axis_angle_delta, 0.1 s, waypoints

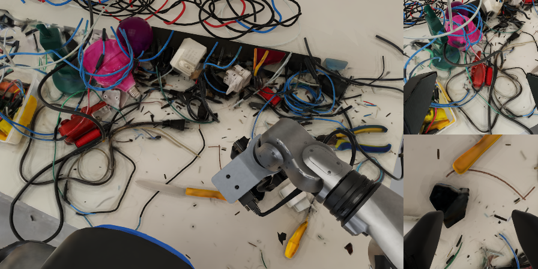R 241 -64 78, -12 15 -98, 52 85 7, 62. L 162 342 238, 71 -40 -58, -48 -88 3, 82. Camera 91 -30 696, 29 10 -95, 33 -94 0

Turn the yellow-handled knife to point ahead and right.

right position: -1.2 2.2 -0.3; rotation: -0.09 -0.21 0.97 19.2; gripper: 6.3
left position: 0.0 0.0 0.0
